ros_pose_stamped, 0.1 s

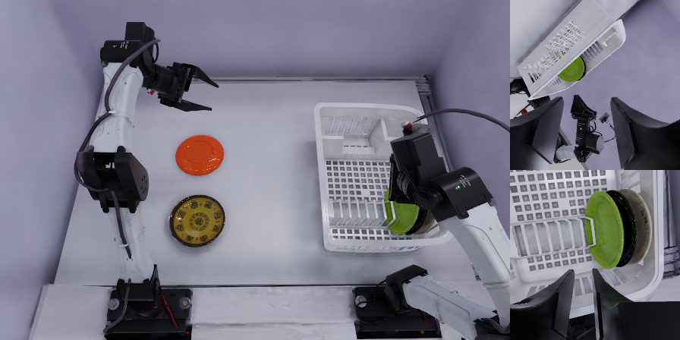R 205 -287 240, 61 -21 -77, -16 -98 15, 22. L 435 155 294, 23 -68 -69, 76 -32 57, 51. Camera -161 48 968, 50 -1 -87, -1 -100 0
right_pose: {position: {x: 0.2049, y: -0.2871, z: 0.2399}, orientation: {x: 0.939, y: -0.050, z: 0.328, w: 0.096}}
right_gripper: {position: 0.0218}
left_pose: {position: {x: 0.4353, y: 0.1551, z: 0.2940}, orientation: {x: 0.809, y: 0.436, z: -0.064, w: 0.388}}
left_gripper: {position: 0.0505}

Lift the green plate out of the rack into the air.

right_pose: {position: {x: 0.2036, y: -0.3218, z: 0.2223}, orientation: {x: 0.935, y: -0.020, z: 0.317, w: 0.159}}
right_gripper: {position: 0.0220}
left_gripper: {position: 0.0503}
